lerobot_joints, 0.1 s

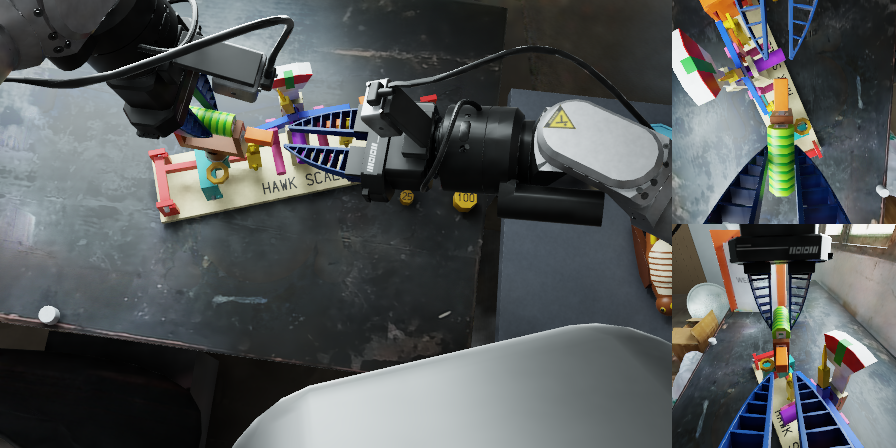R joints -31 -52 44 -93 44 -25 -1, 433 -24 167, 40 88 -26, 91 -41 0, 18. L joints -98 35 -95 -47 -56 -74 -3, 476 73 180, -11 -22 -97, -91 41 1, 24. Camera 126 7 869, 28 -7 -96, -23 -97 0
{"right_j1.pos": -30.8, "right_j2.pos": -51.6, "right_j3.pos": 44.5, "right_j4.pos": -92.7, "right_j5.pos": 44.1, "right_j6.pos": -25.4, "right_j7.pos": -1.5, "right_grip.pos": 18, "left_j1.pos": -98.4, "left_j2.pos": 34.8, "left_j3.pos": -95.4, "left_j4.pos": -46.8, "left_j5.pos": -56.1, "left_j6.pos": -74.2, "left_j7.pos": -3.2, "left_grip.pos": 23}

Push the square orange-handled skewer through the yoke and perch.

{"right_j1.pos": -32.3, "right_j2.pos": -50.1, "right_j3.pos": 45.6, "right_j4.pos": -91.6, "right_j5.pos": 44.9, "right_j6.pos": -24.6, "right_j7.pos": -0.8, "right_grip.pos": 27, "left_j1.pos": -98.4, "left_j2.pos": 34.8, "left_j3.pos": -95.4, "left_j4.pos": -46.8, "left_j5.pos": -56.1, "left_j6.pos": -74.3, "left_j7.pos": -3.2, "left_grip.pos": 0}
